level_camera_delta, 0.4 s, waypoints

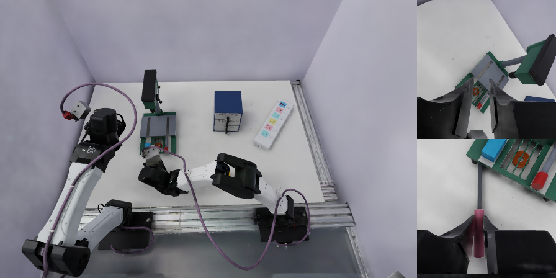R -228 920 388, -48 51 71, 84 3 55, 14. L -332 676 461, -42 44 79, 62 -50 60, 25. Camera 954, 1 86 51, 100 -1 0

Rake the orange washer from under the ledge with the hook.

R496502516500498496486 L500500500499500500499
